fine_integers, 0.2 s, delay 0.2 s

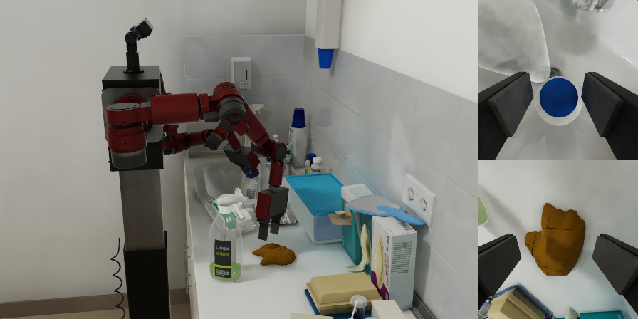R 430 -346 73, -13 -17 -98, 59 78 -22, 78. L 462 240 60, 44 28 -85, 60 -80 4, 50. Camera 138 -1767 859, 13 93 -34, 99 -13 0
42988,-34630,7294,-9684,-28952,3184,7767,46208,23999,5971,-27501,-9330,-7928,4995

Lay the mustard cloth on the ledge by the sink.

42838,-34681,3328,-9677,-28933,3219,7763,44955,20005,12384,-28157,-7836,-8775,4976
